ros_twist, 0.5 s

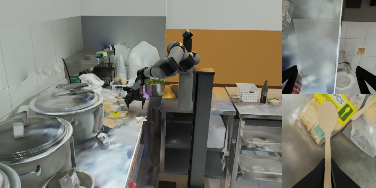R 410 -100 81, 35 34 -87, 77 -64 6, 9. L 307 196 168, 1 2 -100, -100 -4 -1, 89. Camera 19 1730 833, 15 -93 -34, -99 -16 0

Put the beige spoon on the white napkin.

right_twist: {linear: {x: -0.103, y: 0.082, z: -0.002}, angular: {x: -0.04, y: 0.08, z: 0.20}}
right_gripper: {position: 0.005}
left_twist: {linear: {x: 0.000, y: 0.000, z: 0.000}, angular: {x: 0.00, y: 0.00, z: 0.00}}
left_gripper: {position: 0.089}
